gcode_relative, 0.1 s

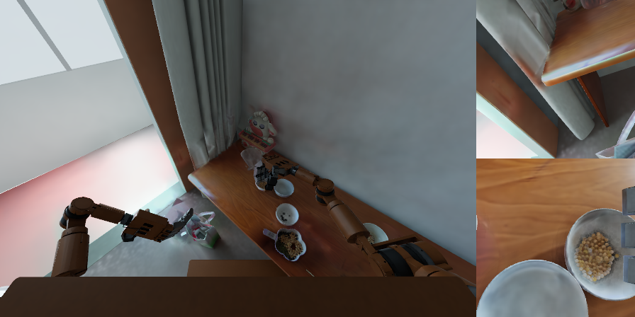R 583 -158 132, -55 11 -83, -80 22 56, 82, tips -132 -42 140, -184 -134 129, -163 -165 126, -137 -191 113. L 447 395 112, 91 31 -26, 32 -95 -1, 121, tips -131 38 143, -217 178 106, -192 209 105, -162 233 93. Base. Camera 89 1 880, 68 0 -73, 0 -100 0

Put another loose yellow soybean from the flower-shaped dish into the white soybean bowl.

T1 G91 G1 X-4.8 Y-1.9 Z7.6 A0.0 B0.0 C0.0 S80.5
T1 M100 (index) -1.6 -1.1 -0.4
T1 M100 (middle) -1.6 -1.2 -0.4
T1 M100 (ring) -1.8 -1.5 -0.5
